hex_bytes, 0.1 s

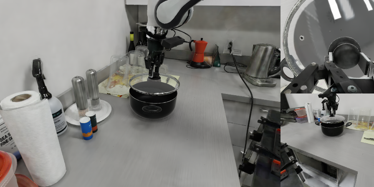R 70 286 729, 0 100 0, -62 0 -78, 46. Camera 483, 1 48 88, 100 -1 0

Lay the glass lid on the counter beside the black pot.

7FC7FF7FE800800800EF7
